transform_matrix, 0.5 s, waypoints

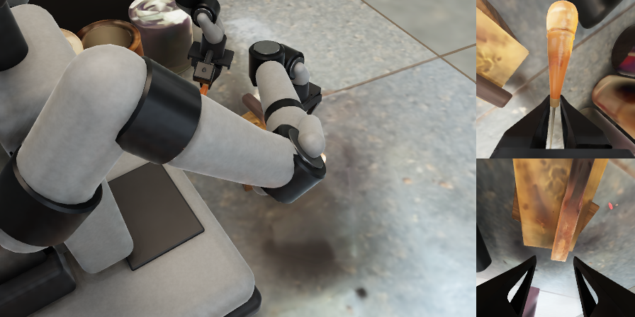R 455 23 188, 1 -12 -99, 97 23 -1, 61. L 370 268 163, -24 -1 -97, -71 68 17, 16. Camera -3 -469 947, 32 51 -80, 84 -54 -1
right matrix: -0.228 0.974 0.014 0.455 0.967 0.228 -0.115 0.023 -0.115 -0.013 -0.993 0.188; gripper: 0.061
left matrix: -0.656 -0.715 -0.242 0.370 -0.736 0.677 -0.005 0.268 0.168 0.175 -0.970 0.163; gripper: 0.016

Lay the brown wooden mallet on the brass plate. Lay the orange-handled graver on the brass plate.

right matrix: -0.592 0.805 0.033 0.424 0.801 0.593 -0.087 -0.116 -0.090 -0.025 -0.996 0.287
left matrix: -0.291 -0.947 -0.138 0.384 -0.938 0.311 -0.155 0.196 0.190 0.084 -0.978 0.163; gripper: 0.000
